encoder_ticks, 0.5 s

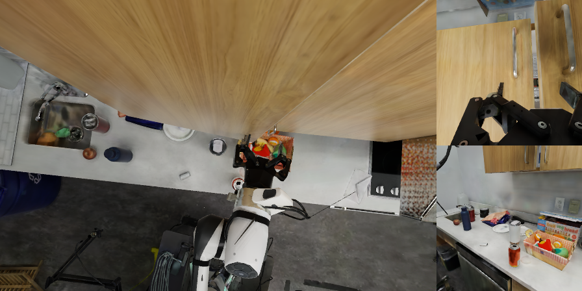R joints 7 -12 -7 -113 -7 164 6, 688 -11 656, 88 -3 -47, 4 100 0, 88. Camera 584 93 1357, 8 3 -100, 25 -97 -1
2125,1910,1965,761,1968,3910,2116,88

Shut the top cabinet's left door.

2113,2004,1975,877,1944,3885,2158,88
